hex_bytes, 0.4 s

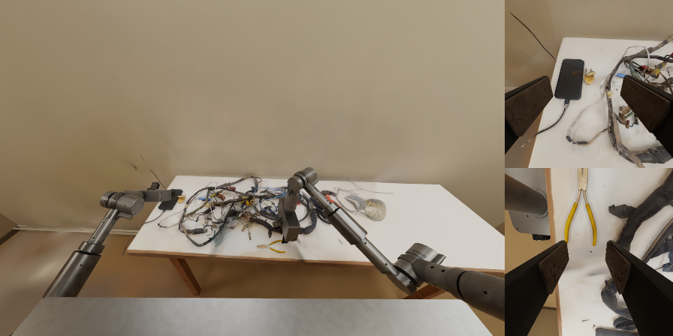R 137 668 388, -2 100 -4, -7 4 100, 43. L -423 579 552, 2 68 73, 100 -1 -1, 78. Base. Camera 737, 0 61 79, 100 0 0

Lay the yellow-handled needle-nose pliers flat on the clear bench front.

7A376C5D67EA8147F74DD800800800800800800002800800800
